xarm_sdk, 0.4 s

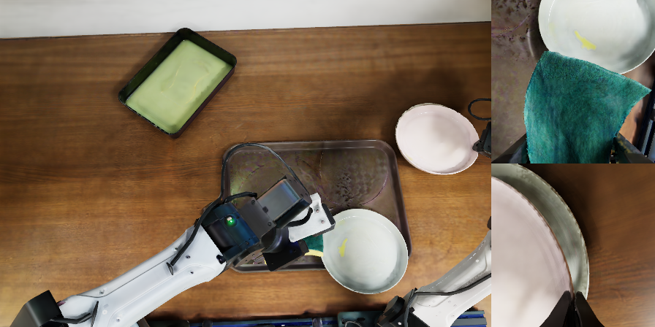R 373 -506 54, 32 12 -94, -35 -91 -23, 4. L 162 -61 154, 6 -50 -87, -93 -33 13, 45. Camera 28 32 898, 36 -1 -93, -4 -100 0
right.set_servo_cartesian([372.7, -505.8, 54.0, -166.1, -14.7, -24.6])
right.set_gripper_position(33)
left.set_servo_cartesian([161.9, -60.8, 153.5, 171.6, -28.9, -66.3])
left.set_gripper_position(412)

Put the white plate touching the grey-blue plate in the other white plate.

right.set_servo_cartesian([386.3, -514.5, 70.0, -162.6, -18.5, -26.8])
right.set_gripper_position(0)
left.set_servo_cartesian([160.7, -62.5, 150.8, 170.9, -28.4, -66.7])
left.set_gripper_position(272)
